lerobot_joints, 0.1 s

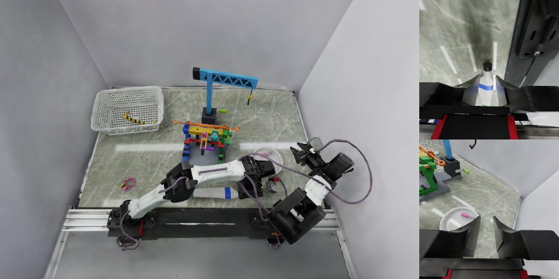R joints -52 62 27 5 -76 -45, 274 -396 174, 89 44 -12, 46 -84 28, 33. L joints -75 142 128 -66 10 15, 107 -171 38, -13 -21 -97, -99 2 12, 41. Camera -150 -2 952, 50 -2 -86, 0 -100 2
{"right_j1.pos": -52.0, "right_j2.pos": 62.1, "right_j3.pos": 27.1, "right_j4.pos": 5.1, "right_j5.pos": -76.4, "right_j6.pos": -45.4, "right_grip.pos": 37, "left_j1.pos": -75.1, "left_j2.pos": 142.3, "left_j3.pos": 128.0, "left_j4.pos": -66.3, "left_j5.pos": 9.7, "left_j6.pos": 14.6, "left_grip.pos": 48}

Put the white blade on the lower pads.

{"right_j1.pos": -52.0, "right_j2.pos": 62.1, "right_j3.pos": 27.1, "right_j4.pos": 5.1, "right_j5.pos": -76.4, "right_j6.pos": -45.4, "right_grip.pos": 37, "left_j1.pos": -75.7, "left_j2.pos": 141.7, "left_j3.pos": 125.6, "left_j4.pos": -62.5, "left_j5.pos": 8.1, "left_j6.pos": 13.9, "left_grip.pos": 47}
